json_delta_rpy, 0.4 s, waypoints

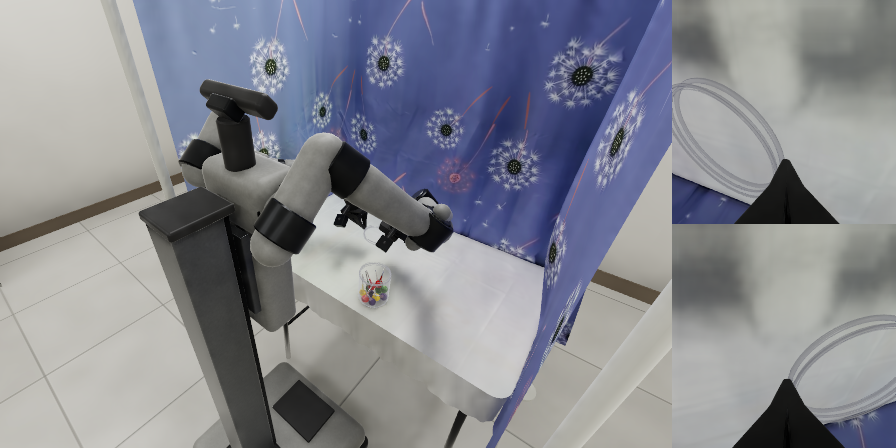R 483 -69 102, 18 35 -92, -14 93 33, 0. L 483 44 109, 20 -34 -92, 0 94 -35, 0. Camera -353 -539 814, 63 54 -56, 65 -76 0

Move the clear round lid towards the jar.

{"right": {"position": {"x": -37.4, "y": -22.0, "z": 40.9}, "rotation": {"roll": 0.9, "pitch": -0.9, "yaw": 1.0}}, "left": {"position": {"x": -48.0, "y": -34.3, "z": 32.9}, "rotation": {"roll": -0.4, "pitch": 0.1, "yaw": 0.2}}}
